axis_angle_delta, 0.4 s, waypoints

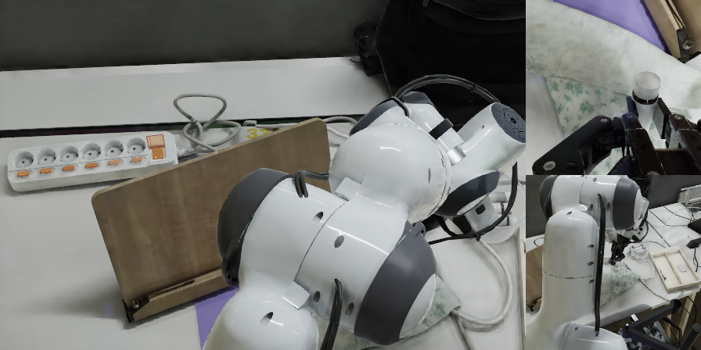R 466 -291 121, -2 39 -92, 99 -14 -8, 22. Camera -204 -44 1365, 55 -3 -83, -6 -100 0

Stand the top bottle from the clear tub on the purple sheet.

position: -3.3 12.9 -1.2; rotation: 0.98 -0.22 0.02 33.3; gripper: 0.0
